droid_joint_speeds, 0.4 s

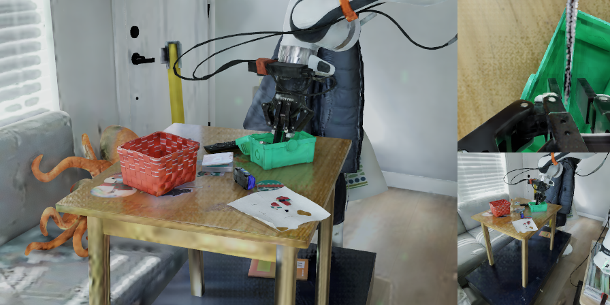R joints -15 4 -1 -115 21 118 89, 570 -90 51, 10 31 -95, 91 -41 -3, 20. Camera 300 1217 486, 27 -90 -33, -96 -29 0

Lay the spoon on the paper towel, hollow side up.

[0.00, 0.00, 0.00, 0.00, 0.00, 0.00, 0.00, 0.78]
